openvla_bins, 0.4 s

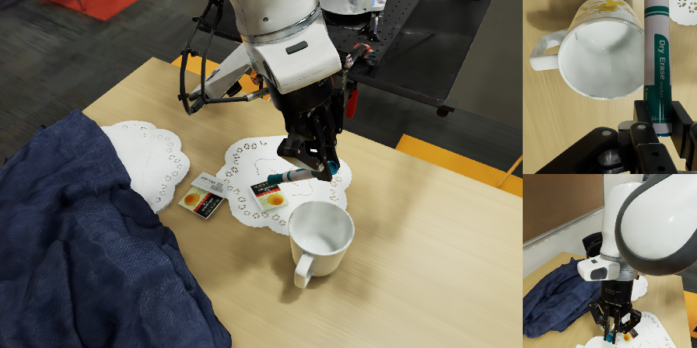R 88 -9 580, 33 72 61, 51 -68 53, 19. Camera 615, -1 -65 -76

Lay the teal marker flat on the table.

113 113 158 138 112 139 0
